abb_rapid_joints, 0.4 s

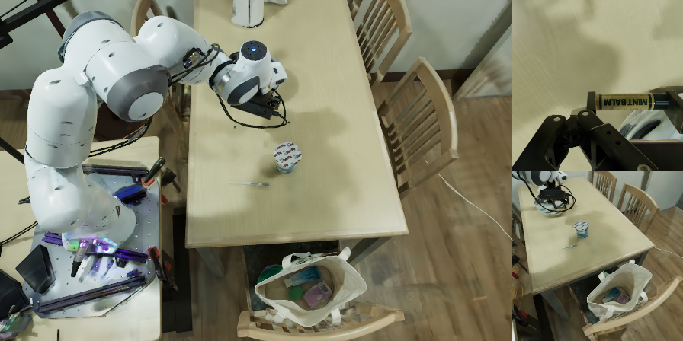R joints 16 31 16 -119 -5 159 -25, 526 359 128, 10 19 -98, -87 49 0, 66. Camera 404 -384 1111, 6 45 -89, 99 -14 0
MoveAbsJ [16.4,30.8,16.3,-118.9,-5.0,159.1,-25.1], vmax, fine, tool0;
g_MoveTo 66.5;

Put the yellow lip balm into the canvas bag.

MoveAbsJ [9.7,23.4,16.7,-127.6,-2.5,158.3,-27.0], vmax, fine, tool0;
g_MoveTo 26.3;
